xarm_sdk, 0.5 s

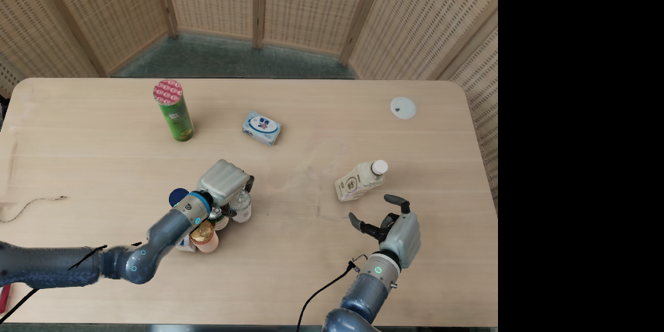R 415 -301 188, 81 46 -38, 47 -88 -6, 84, tips -21 77 130, -34 149 139, -38 86 86, -50 82 73, -63 83 57. L 439 -20 125, -20 -37 -91, 88 -47 -1, 52, tips -2 87 126, 11 136 143, 18 81 83, 34 79 73, 50 86 61. Camera 216 -49 910, 37 1 -93, 3 -100 0
right.set_servo_cartesian([415.2, -301.1, 188.0, -171.6, -67.5, 20.3])
right.set_gripper_position(683)
right.move_thumb(-21.1, 77.2, 130.5)
right.move_index(-34.4, 149.0, 138.6)
right.move_middle(-37.9, 86.1, 86.4)
right.move_ring(-49.5, 82.5, 72.7)
right.move_little(-63.5, 83.2, 56.6)
left.set_servo_cartesian([438.8, -19.6, 125.0, -179.6, 25.1, 62.2])
left.set_gripper_position(435)
left.move_thumb(-2.3, 87.2, 126.4)
left.move_index(11.1, 135.8, 143.1)
left.move_middle(17.6, 81.0, 83.3)
left.move_ring(34.3, 79.0, 72.8)
left.move_little(50.1, 85.6, 61.1)

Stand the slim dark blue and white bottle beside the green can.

right.set_servo_cartesian([461.0, -330.1, 174.4, -166.8, -72.4, 0.1])
right.set_gripper_position(731)
right.move_thumb(-20.9, 78.0, 130.0)
right.move_index(-34.4, 148.8, 138.6)
left.set_servo_cartesian([434.3, -16.2, 118.1, -179.4, 25.0, 62.3])
left.set_gripper_position(34)
left.move_thumb(-2.2, 87.0, 126.6)
left.move_index(11.2, 135.0, 143.2)
